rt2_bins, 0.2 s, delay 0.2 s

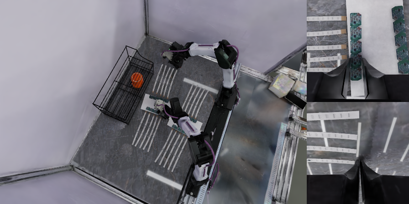R 408 -369 21, 30 4 -95, 11 -99 -1, 0. L 376 12 24, 76 3 -65, 3 -100 -1, 23. Camera 305 291 1142, 12 -28 -95, -91 -42 1

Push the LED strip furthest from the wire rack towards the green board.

0 129 128 129 128 128 128 255 128 128 128 128 128 128 255
